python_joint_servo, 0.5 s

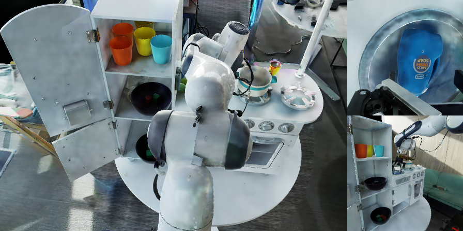R joints 6 21 -9 -94 19 122 4, 697 12 460, 11 20 -97, 28 93 23, 79. Camera -204 -18 1320, 65 12 -75, 19 -98 1
arm.servo_j([0.097, 0.364, -0.165, -1.632, 0.324, 2.124, 0.062])
arm.gripper.move(0.079)

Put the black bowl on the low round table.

arm.servo_j([0.136, 0.087, -0.188, -1.897, 0.199, 2.142, 0.145])
